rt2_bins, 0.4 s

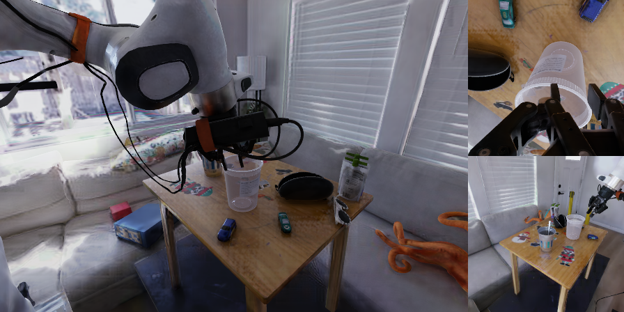R 473 -100 171, 39 14 -91, -70 68 -19, 36. Camera 126 -458 399, 65 66 -39, 71 -71 -2

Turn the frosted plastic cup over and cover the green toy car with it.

0 128 147 131 132 116 128 153
